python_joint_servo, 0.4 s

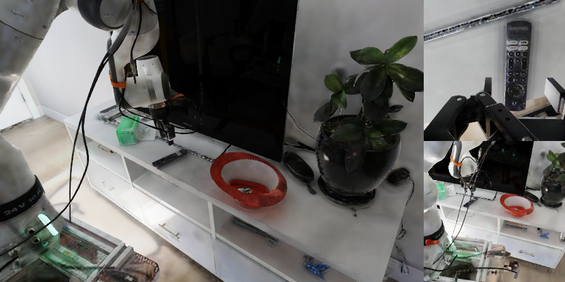R joints -40 44 35 -122 -59 154 -112, 547 15 100, 6 0 -100, -44 -90 -3, 63. Camera -173 -640 685, 72 44 -54, 48 -88 -8
arm.servo_j([-0.691, 0.764, 0.613, -2.136, -1.030, 2.692, -1.954])
arm.gripper.move(0.063)

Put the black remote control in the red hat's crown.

arm.servo_j([-0.727, 0.769, 0.649, -2.137, -0.967, 2.623, -2.030])
arm.gripper.move(0.062)
